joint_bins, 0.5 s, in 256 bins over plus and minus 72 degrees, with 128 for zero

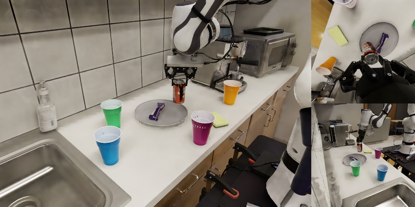R joints -12 9 -4 -134 -17 155 45, 537 -173 301, 15 -19 -97, 75 66 -1, 58. Camera 5 545 654, 61 -65 -46, -73 -69 0

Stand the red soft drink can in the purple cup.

129 94 133 108 125 110 148 134
